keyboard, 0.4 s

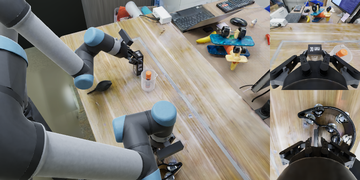R 88 827 335, 0 100 0, -90 0 -43, 37. L 8 755 793, 64 71 30, 43 0 -90, 56. Camera 866, 0 79 61, 100 0 0

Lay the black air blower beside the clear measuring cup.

R> r17 z10 L> a10 r11 s5 z16
